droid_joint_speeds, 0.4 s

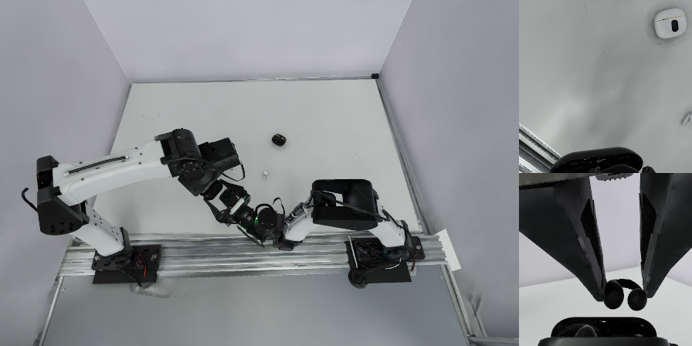R joints 85 129 56 83 34 -14, 143 114 169, 63 76 15, 75 -65 13, 68. L joints -68 93 88 -80 -22 -114, 171 137 209, 38 6 -92, 67 -70 23, 25. Camera -197 -12 876, 49 0 -87, -3 -100 -2

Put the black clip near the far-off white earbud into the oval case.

[0.00, 0.00, 0.00, 0.00, 0.00, 0.00, 0.39, -0.04, 0.04, -0.01, 0.02, 0.00, -0.05, 0.78]
